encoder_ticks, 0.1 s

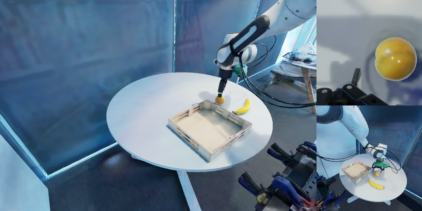R joints -22 51 2 -88 -2 138 -44, 658 -240 71, -1 0 -100, -44 90 0, 84. Camera 200 535 558, 69 -46 -56, -57 -82 -4
1802,2624,2069,1050,2020,3615,1549,84

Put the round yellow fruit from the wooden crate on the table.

1798,2528,2071,1005,2024,3565,1546,84
